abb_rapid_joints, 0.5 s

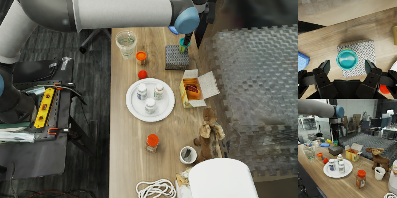R joints -173 -44 51 -97 -90 23, 770 234 148, -1 -1 -100, -26 -97 1, 69. Camera 535 -404 827, 6 44 -89, 100 -7 3
MoveAbsJ [-172.6,-43.6,51.3,-97.3,-90.2,22.6], vmax, fine, tool0;
g_MoveTo 69.5;

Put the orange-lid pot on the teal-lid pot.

MoveAbsJ [-172.6,-44.1,51.1,-97.0,-90.2,22.6], vmax, fine, tool0;
g_MoveTo 69.6;
